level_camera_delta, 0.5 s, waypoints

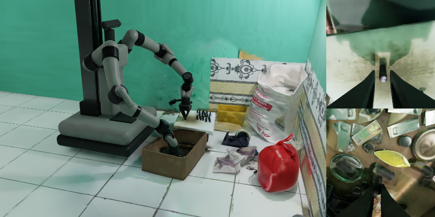R 57 899 1536, 1 100 0, 100 -1 9, 9. L 146 765 1947, 1 100 0, 34 -1 94, 20. Camera 918, 0 34 94, 100 0 0

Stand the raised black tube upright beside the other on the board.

R504450527517508498496 L499443477484500505501
